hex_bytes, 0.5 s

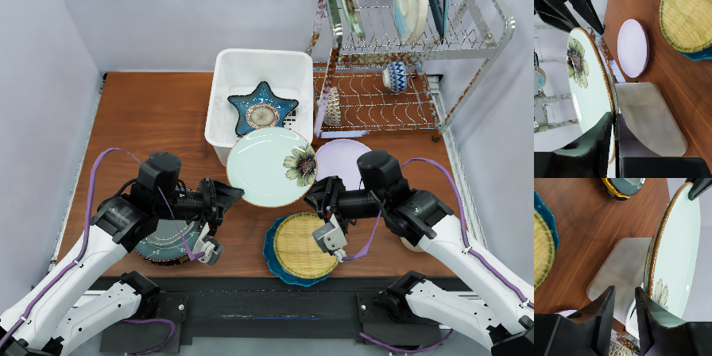R 91 735 354, -85 51 13, -44 -82 37, 22. L -57 714 345, 89 43 13, -38 88 -29, 5. Camera 971, 1 88 48, 100 -1 0

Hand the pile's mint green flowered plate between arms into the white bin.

7F37EA80E7F08097EEFFF80A807804803804809FFF
